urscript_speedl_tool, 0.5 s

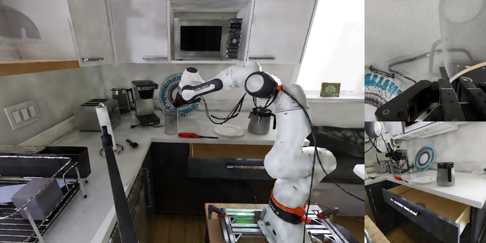R -40 375 1159, -28 85 45, -84 0 -54, 10. Camera 559, 0 38 92, 100 0 0

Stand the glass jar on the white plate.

speedl(in_tool([-0.027, -0.001, -0.043, 0.00, 0.00, 0.00]), a=5)
rq_move(255)
